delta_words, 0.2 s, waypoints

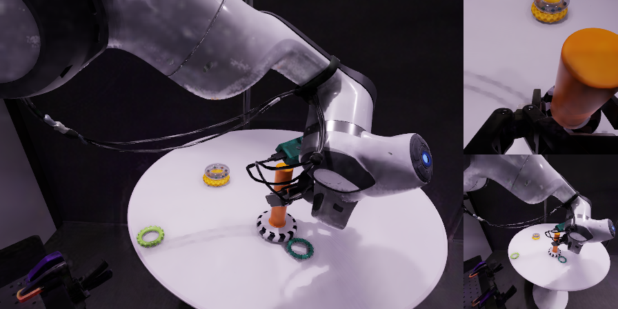R 115 415 548, -43 65 62, 83 1 56, 61. Camera 525, 0 48 87, 100 0 0

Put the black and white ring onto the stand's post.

R right 1 down 27 away 3 tipaway 1 close 17
